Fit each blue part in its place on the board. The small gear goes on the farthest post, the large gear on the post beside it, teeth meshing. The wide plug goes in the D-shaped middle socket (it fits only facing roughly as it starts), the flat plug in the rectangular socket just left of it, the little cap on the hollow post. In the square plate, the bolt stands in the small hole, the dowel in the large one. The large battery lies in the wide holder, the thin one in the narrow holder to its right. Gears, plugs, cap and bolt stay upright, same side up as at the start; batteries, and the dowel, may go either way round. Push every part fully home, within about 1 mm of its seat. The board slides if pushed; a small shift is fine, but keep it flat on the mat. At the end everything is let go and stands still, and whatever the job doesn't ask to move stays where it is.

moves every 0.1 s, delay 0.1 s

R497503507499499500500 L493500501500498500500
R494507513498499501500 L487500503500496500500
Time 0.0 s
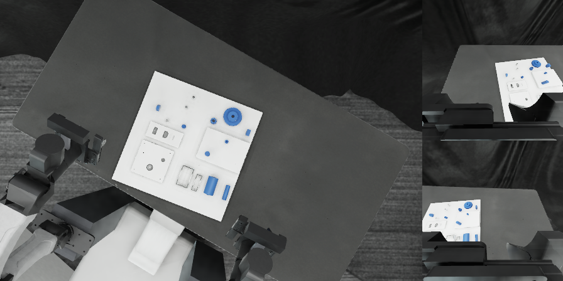C587 R531745206532567567590500456073 L420746265533568565589501454074

R490513525497498502500 L475500504500492500500
R489520535495499503500 L466501505500489500500
R490523537494500503500 L463502504499488501500
R490524537494501503500 L462506502498487501500
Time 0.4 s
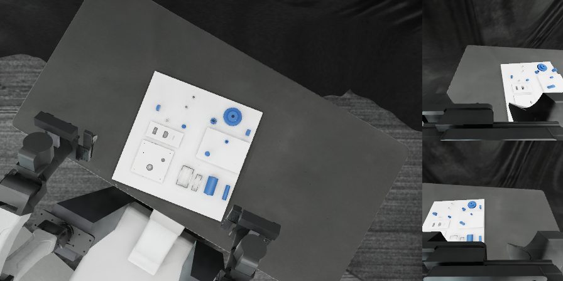C587 R526749215527570565592501461073 L411744268527566571593501464074

R490522537494501502500 L460510501497487502500
R490521539495501502500 L458512501496486502500
R494516529496502502500 L468514498495490502500
R493518527496502502500 L469516497495490502500
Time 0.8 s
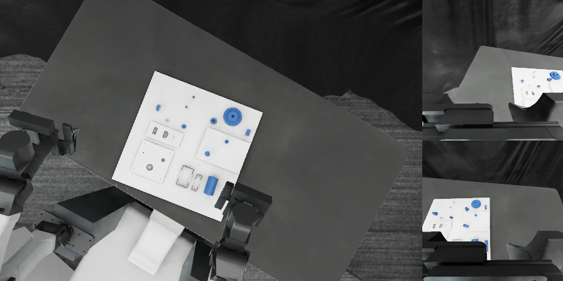C587 R522754225525574562593501463073 L401742270518564575597501476074

R492519529495502502500 L466516497494489502500
R489523536493501502500 L458516498495487502500
R490522527493500502500 L468515497495490502500
R490526523492501503500 L470515497495491501500
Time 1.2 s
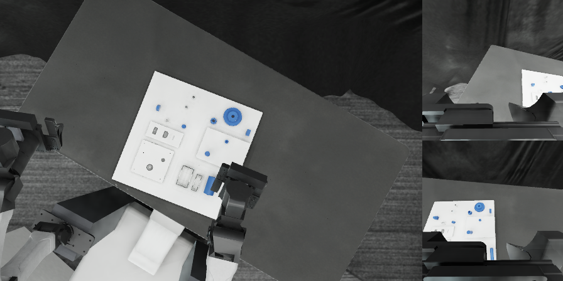C587 R518758238523576561593501464073 L388742272506564576600501491074

R490527521491501503500 L467514498495490501500
R488529529491500503500 L461514499495488501500
R489527520491500502500 L470514499495491501500
R488533517490500502500 L476514500495493501500
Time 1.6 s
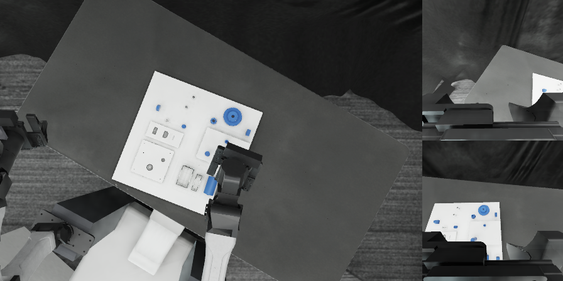C587 R516762247521578559594502465073 L379742272498564576600501502074

R489534515489501502500 L479514501495494501500
R490534520490500502500 L477513502495493501500
R491532515490500502500 L480511502496494501500
R492532507490500502500 L485509503497496501500
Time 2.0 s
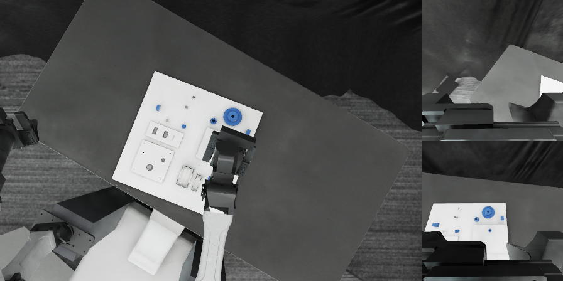C587 R513768255519581556594502466073 L372744272492566575600501509074

R494530502490501502500 L489507503497497501500
R495528502491501502500 L490506503498497501500
R495528501492500502500 L491505503498498501500
R495526499492500501500 L492505502
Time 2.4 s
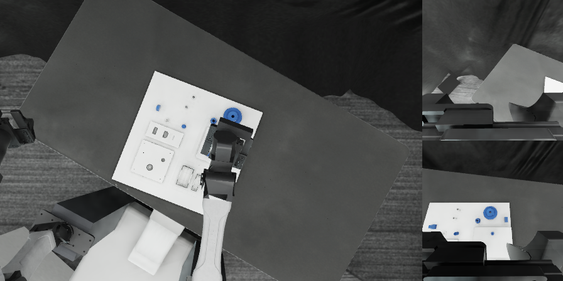C587 R512773259518583553594502466073 L369745273490567574599501512074

R495525496493500501500 L494505502
R496524496494500501500 L496505503
R496524495495500501500 L496505503
R497524495495501501500 L497505503
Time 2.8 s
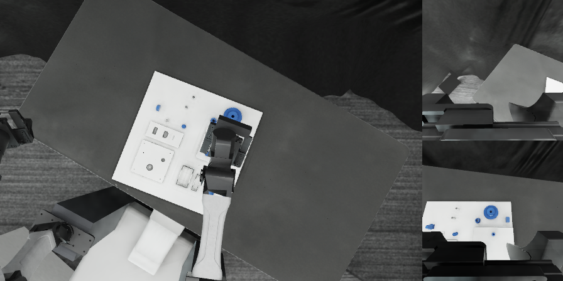C587 R511775259517584551594501466073 L369745272489567574599501513074

R497526495495501501500 L497505503
R497526495495500501500 L497504502
R497525495495500501500 L497502501
R497523495495500501500
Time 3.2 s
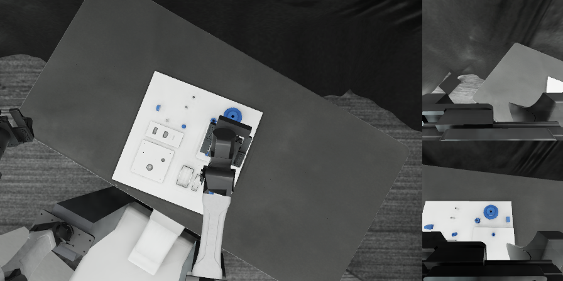C587 R511777259517584551594501466073 L368746273489568573599502513074

R497521495495500501500
R497521495495500501500
R497521495495500501500
R497521495495500501500
R497520495495500501500
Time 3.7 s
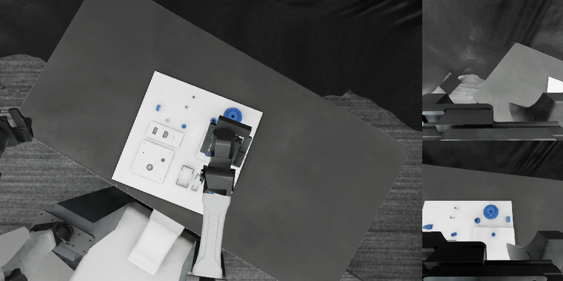C587 R511778259517584551594501466073 L368746273489568573599502513074

R498515496496500501500
R498508498
hold
R500497500
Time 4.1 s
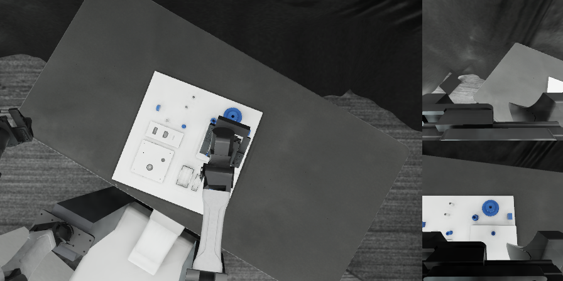C587 R510783258517587547594501466073 L368746273489568573599502513074

R500497500
R500497500
R500497500
R500497500
R500497500
R500497500
R500497500
R500497500
R500497500
R500498500
R500498500
R500498500
R500498500
R500498500
R495495500
R491493501
R489491501
R489490502
R492490503
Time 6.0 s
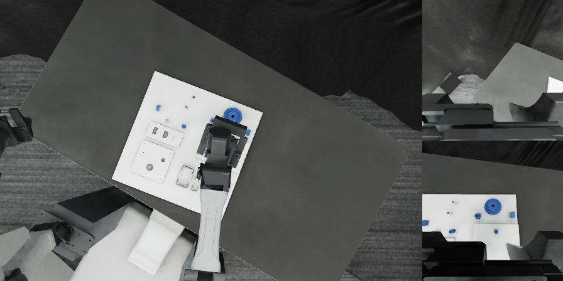C587 R507782257516587547594501467073 L368746273489568573599502513074

R495490502
R496489502
R496489502
R498491501
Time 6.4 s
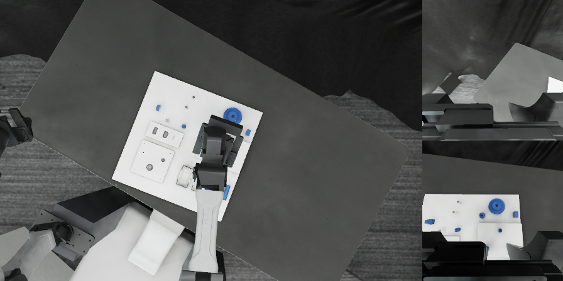C587 R505781258515587547594502467073 L368746273489568573599502513074

R500493501
R502495501
R503495501
R503495501
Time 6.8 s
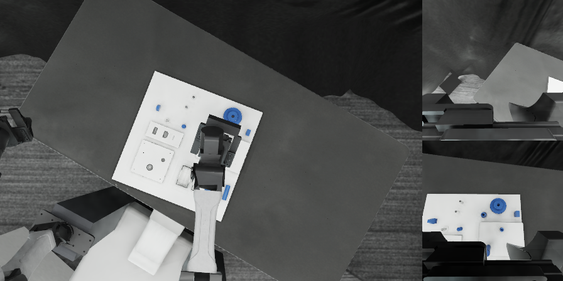C587 R503780258515587547594502467073 L368746273489568573599502513074

R504495502
R503495502
R502495502
R501497501
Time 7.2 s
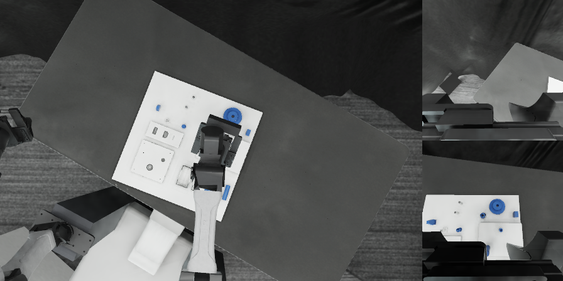C587 R504780258516587547594501466073 L368746273489568573599502513074

hold
hold
hold
R508502500500501500460
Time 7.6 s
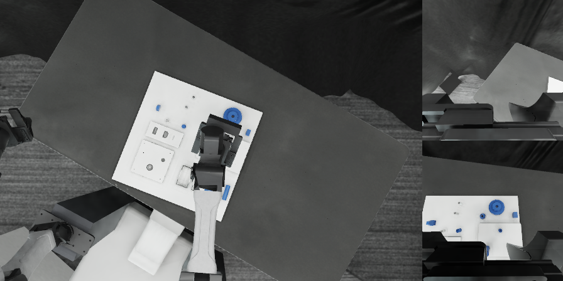C587 R504779258517587547594500466073 L368746273489568573599502513074

R516505501500501499460
R525513503500502499468
R529519504500501499490
R526520505500501499508
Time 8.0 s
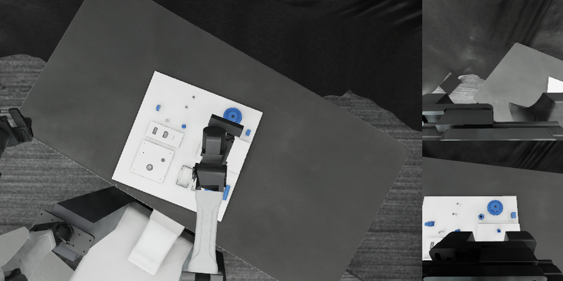C587 R507779258518586547593500464024 L368746273489568573599502513074

R517525504
R506531502498498500500
R501534501497497500500
R499535499496497501500
